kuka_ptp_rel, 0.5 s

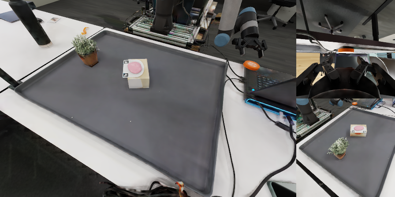R joints -101 -39 115 -218 -145 212, 184 573 58, 89 29 -35, -31 95 -1, 85. Camera 921 311 408, -55 -24 -80, -43 90 3

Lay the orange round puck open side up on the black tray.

PTP_REL {A1 -2.48, A2 2.44, A3 -2.37, A4 -2.06, A5 1.95, A6 -2.42}
GRIP(85.0)
